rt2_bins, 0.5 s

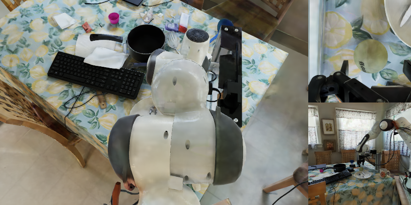R 570 -299 82, 0 0 -100, 34 94 0, 83. Camera 136 -8 971, 43 -15 -89, -34 -94 0

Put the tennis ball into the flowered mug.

0 129 127 115 128 128 128 0
